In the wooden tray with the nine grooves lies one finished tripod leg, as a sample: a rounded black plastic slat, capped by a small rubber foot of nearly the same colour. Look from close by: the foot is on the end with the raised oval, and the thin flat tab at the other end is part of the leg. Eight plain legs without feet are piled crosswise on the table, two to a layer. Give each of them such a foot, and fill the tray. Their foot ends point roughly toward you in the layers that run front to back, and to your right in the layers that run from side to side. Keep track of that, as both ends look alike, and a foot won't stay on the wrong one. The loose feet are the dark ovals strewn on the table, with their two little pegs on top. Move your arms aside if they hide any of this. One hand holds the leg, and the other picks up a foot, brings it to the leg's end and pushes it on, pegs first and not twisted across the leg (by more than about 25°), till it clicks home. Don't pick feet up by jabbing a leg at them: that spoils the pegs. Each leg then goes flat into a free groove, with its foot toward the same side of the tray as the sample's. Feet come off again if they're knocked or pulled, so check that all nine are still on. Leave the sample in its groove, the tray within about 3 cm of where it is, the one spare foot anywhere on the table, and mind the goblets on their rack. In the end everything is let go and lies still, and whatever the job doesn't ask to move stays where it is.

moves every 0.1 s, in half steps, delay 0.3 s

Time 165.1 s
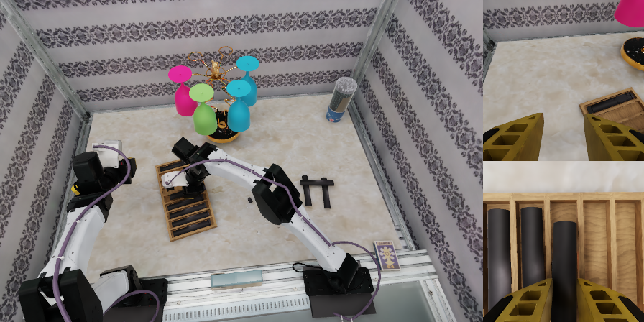C558 R450728360456589491472496596019 L408689372501552585600501499034

R474500496499492512490 L500494502
R478502494499494510490 L500494502
R484500497499496508490
R486494499502498506490
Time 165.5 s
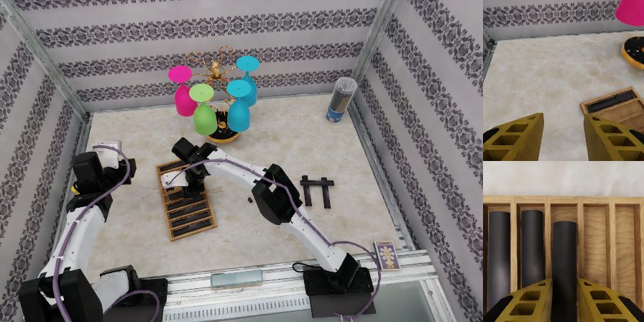C558 R449728360454589491471495596019 L408689371501553585600501499034

R492496499
hold
hold
R504502502
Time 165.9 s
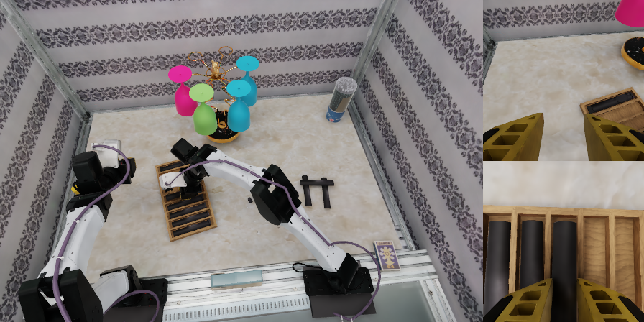C558 R446728359451587489469494595019 L408689372501552585600501499034

hold
hold
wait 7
R502498502500500500514
R500498502500500500511
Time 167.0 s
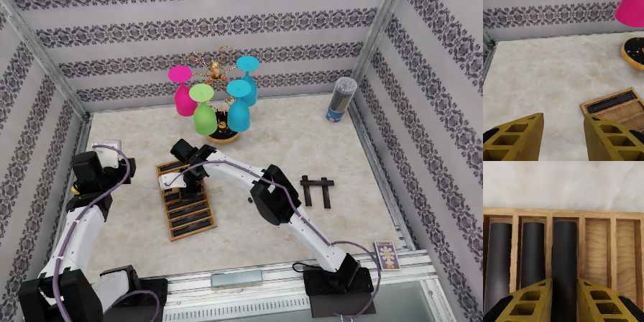C558 R446728359451587489469494595019 L408689372501552585600501499034

R500498502500500500509
hold
hold
hold
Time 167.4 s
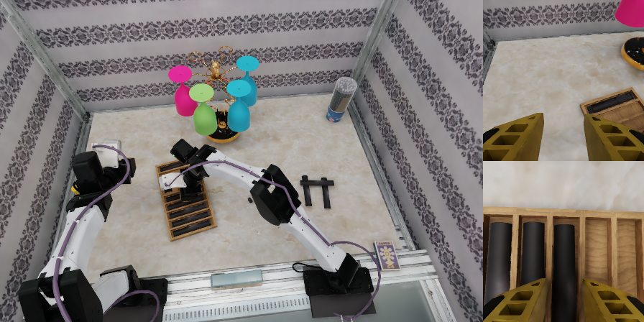C558 R446729359451587489469494595029 L408689371501552585600501499034

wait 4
R506492496498500496508
R513486493497500492508
R522468500503502490505 L531510486494518496500
R534454507507502489500 L564520473489538489500
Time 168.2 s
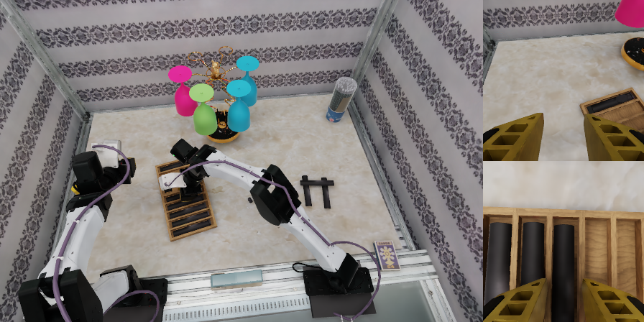C558 R446728359451587489469494595030 L408689371500552585600501499034

R578456504514500477500 L608522454485566491500
R616444503520498471500 L641524439482588497500
R660442501523494464500 L668520429488606501500
R686440503525492460500 L685516422494618502500
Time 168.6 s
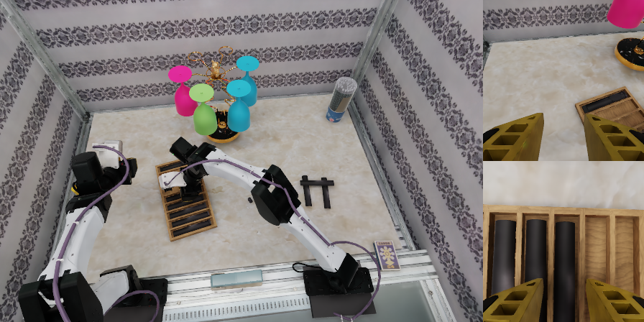C558 R448727359455589489468496595036 L411688370507552585600499492034

R694460505525488458500 L689518419498622500500
R699486500522484454500 L685520416500622498500
R687506493516480455500 L671530421498612496500
R677514488511478457500 L655536422498602494500
